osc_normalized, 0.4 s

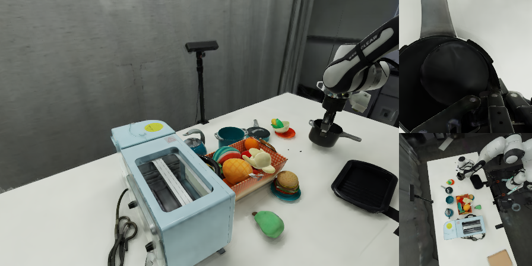R 613 -300 97, 1 -1 -100, -26 96 -1, 4. Camera 287 555 571, 70 -50 -51, -59 -81 -2

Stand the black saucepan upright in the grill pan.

[0.001, 0.002, 0.019, -0.001, -0.004, 0.000, 0.99]
